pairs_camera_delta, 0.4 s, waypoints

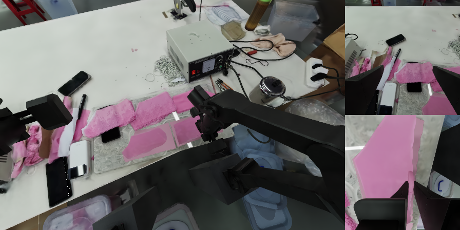R 127 78 529, 1 43 90, 34 85 -41, 7. L -318 -6 293, -29 -37 88, 93 -34 15, 86. Camera 548, 0 -42 -91

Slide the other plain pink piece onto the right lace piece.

R: position x=+0 y=-3 z=-5 rotation rx=+0.1 ry=+0.1 rz=+0.3 grip=+15 | L: position x=+0 y=+0 z=+0 rotation rx=-0.1 ry=+0.0 rz=+0.0 grip=+1
